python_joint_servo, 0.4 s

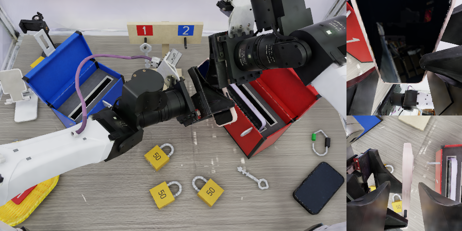R joints 24 92 98 -55 -12 5, 345 -109 273, 50 45 -74, 46 -86 -22, 43. L joints -45 99 62 24 18 -65, 300 -113 223, 44 -87 -22, -23 -34 91, 75. Camera 5 0 720, 48 -2 -88, -1 -100 2
right.servo_j([0.417, 1.601, 1.705, -0.962, -0.201, 0.085])
right.gripper.move(0.043)
left.servo_j([-0.787, 1.723, 1.080, 0.414, 0.310, -1.126])
left.gripper.move(0.075)

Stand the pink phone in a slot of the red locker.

right.servo_j([0.418, 1.585, 1.687, -0.934, -0.183, 0.105])
right.gripper.move(0.042)
left.servo_j([-0.787, 1.723, 1.080, 0.414, 0.309, -1.126])
left.gripper.move(0.035)
